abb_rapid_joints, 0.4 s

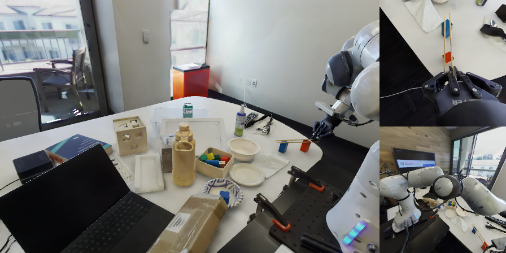R joints -55 77 -28 -59 54 107 31, 306 -604 62, 29 37 -88, 80 -60 1, 10. Camera 29 524 632, 65 -59 -47, -66 -75 3
MoveAbsJ [-54.7,76.8,-27.8,-59.3,54.4,106.8,31.4], vmax, fine, tool0;
g_MoveTo 10.1;

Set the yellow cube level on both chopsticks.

MoveAbsJ [-54.7,76.0,-28.3,-59.7,54.3,105.8,31.5], vmax, fine, tool0;
g_MoveTo 10.5;
